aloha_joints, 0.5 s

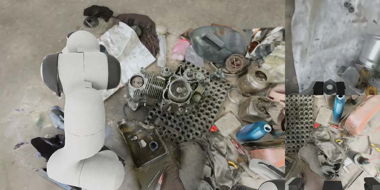R joints 0 -39 0 -159 0 121 45, 329 -271 446, 1 -1 -100, 0 -100 1, 77. L joints 23 44 25 -114 -21 143 29, 359 702 139, -17 -6 -98, 96 -22 -16, 16. Camera 145 140 1113, 27 18 -95, 57 -82 0
[0.408, 0.760, 0.431, -1.981, -0.363, 2.488, 0.506, 0.21, -0.008, -0.682, 0.004, -2.776, -0.001, 2.105, 0.787, 0.99]

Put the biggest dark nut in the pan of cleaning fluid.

[0.277, 0.359, 0.417, -2.381, -0.172, 2.438, 0.799, 0.02, -0.008, -0.682, 0.004, -2.776, -0.001, 2.105, 0.787, 0.99]
